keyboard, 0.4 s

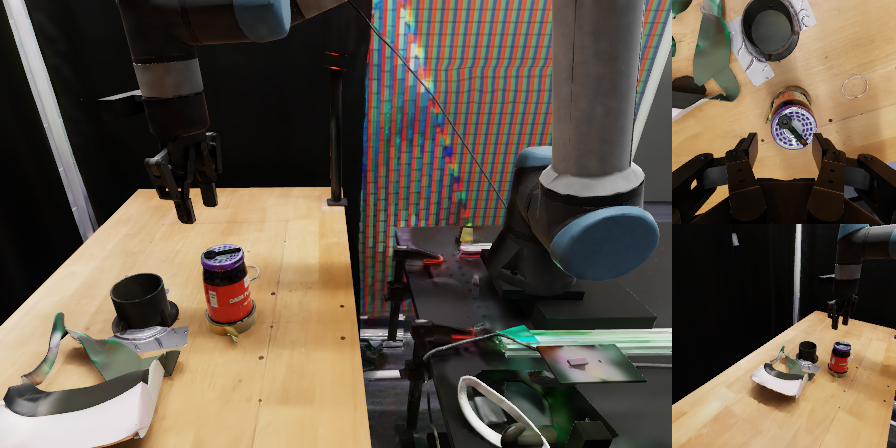R -198 251 549, 6 100 -2, 29 0 96, 50. Camera 471, 0 46 89, 100 0 0

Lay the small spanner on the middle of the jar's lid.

> r11
